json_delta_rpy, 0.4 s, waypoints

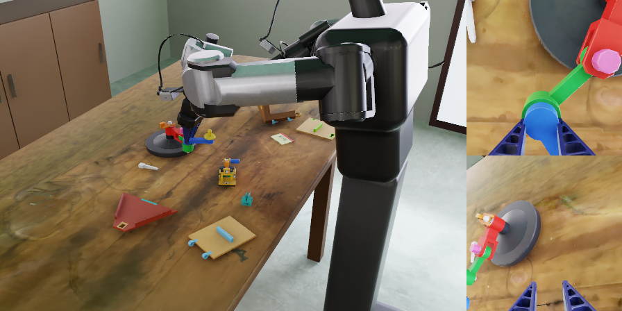R 413 -196 161, 77 38 -51, 5 -84 -55, 22. L 472 78 87, 30 0 -95, 6 -100 2, 26. Camera -241 1130 788, 40 -76 -51, -88 -47 0

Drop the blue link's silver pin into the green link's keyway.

{"right": {"position": {"x": 0.2, "y": 0.2, "z": 0.2}}, "left": {"position": {"x": -6.5, "y": -9.7, "z": -1.1}, "rotation": {"roll": -0.1, "pitch": 0.2, "yaw": -7.3}, "grip": 0.00}}
